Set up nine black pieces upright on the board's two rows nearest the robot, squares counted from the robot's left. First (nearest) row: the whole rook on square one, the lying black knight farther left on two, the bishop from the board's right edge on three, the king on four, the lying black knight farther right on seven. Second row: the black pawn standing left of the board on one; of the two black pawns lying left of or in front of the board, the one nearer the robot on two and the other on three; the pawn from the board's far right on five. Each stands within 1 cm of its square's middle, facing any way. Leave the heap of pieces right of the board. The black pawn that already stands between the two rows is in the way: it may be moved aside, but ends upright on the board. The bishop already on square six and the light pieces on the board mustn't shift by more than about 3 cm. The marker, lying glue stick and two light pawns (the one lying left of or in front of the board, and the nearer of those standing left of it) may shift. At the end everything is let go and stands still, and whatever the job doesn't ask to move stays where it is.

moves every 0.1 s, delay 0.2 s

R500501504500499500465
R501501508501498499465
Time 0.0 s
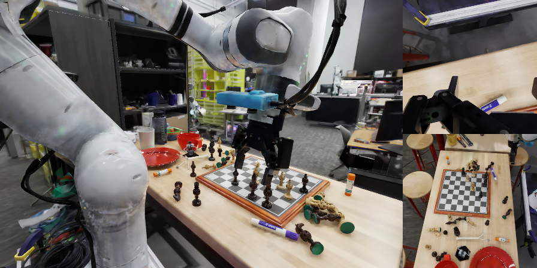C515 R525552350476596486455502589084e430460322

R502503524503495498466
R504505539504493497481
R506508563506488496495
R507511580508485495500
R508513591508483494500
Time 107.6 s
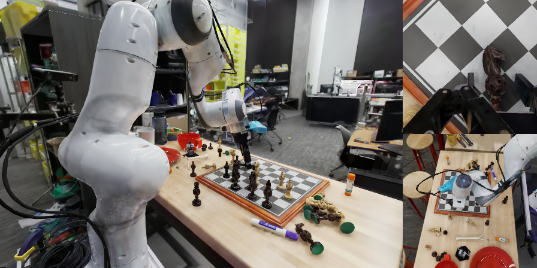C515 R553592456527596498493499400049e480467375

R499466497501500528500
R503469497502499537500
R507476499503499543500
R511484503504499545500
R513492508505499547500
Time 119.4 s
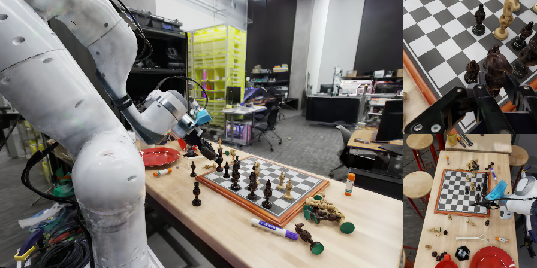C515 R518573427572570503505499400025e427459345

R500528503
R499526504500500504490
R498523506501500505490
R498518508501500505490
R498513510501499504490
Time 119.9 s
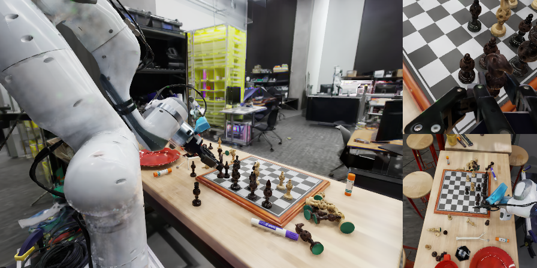C515 R518579425574567502504498400025e427460350

R498509511501499504490
R498507511502499504490e519495505
R498505510502500504490
R498505509501500504490
R498505509501500504490
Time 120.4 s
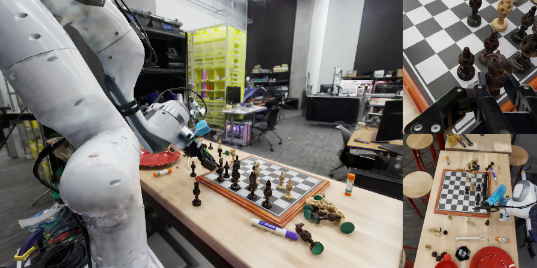C515 R518582425574567502504498400025e429459352

R498504507501500504490
R499504504
R500502502
hold
hold
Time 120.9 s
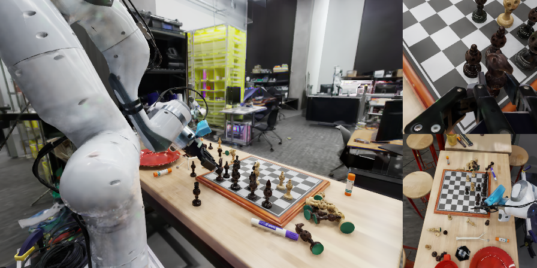C515 R518583427572570503504500400025e433458353

R498500499
R498500498
R498500498
R498500498
R498500498
R499500498
R499500498
R499500498
R500500498
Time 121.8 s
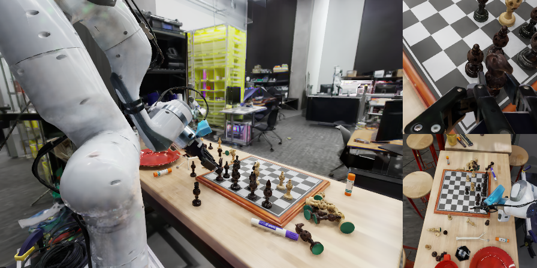C515 R518583428571570503504500400025e434458353

R500500498499500499528
R500500498499500499528
R500499498499500499528
R500498499500500499520
R498493501500500499508
R495488502
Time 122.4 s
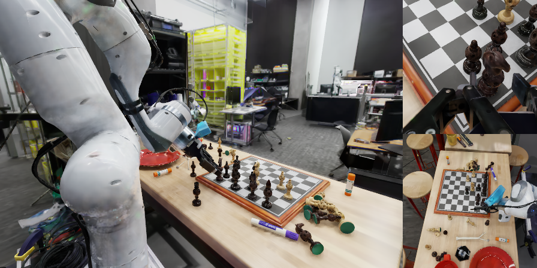C515 R517584427571570502504499400048e434458353

R488472501501501500500
R482458500502502501500
R488434497505504503500
R495416493508506505500
R517421474513514513500
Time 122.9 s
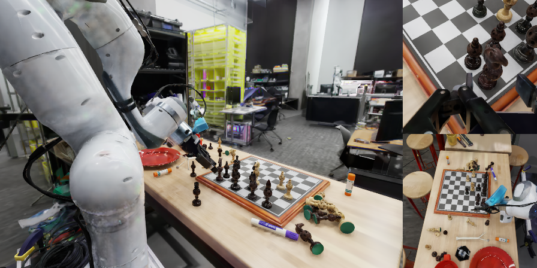C515 R514579428569572501503498400052e431458346

R534433457518520521500
R551459441519526527500e511505450
R560480432518529531500e522498470
R561497430516532534500
R562503432513534535500
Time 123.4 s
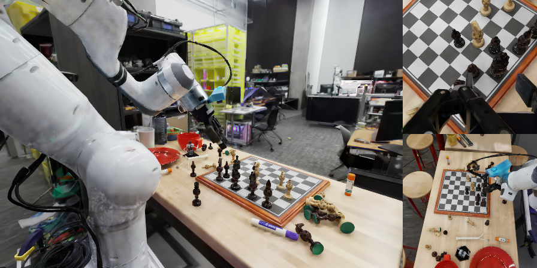C515 R524553415553585500480513403052e427461323

R561507439509535534500
R564512444506536534500
R549526466503529527500
R535538485500522521500
R520538499499513513500
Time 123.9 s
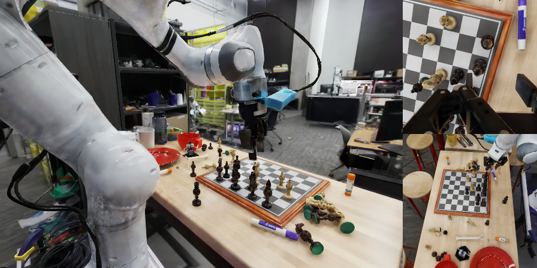C515 R543554387515599501436511424052e438458321

R510531504499507508500
R508516504500505504500
R507506503501505502500
R507500503501505501500
R507499503502505501500
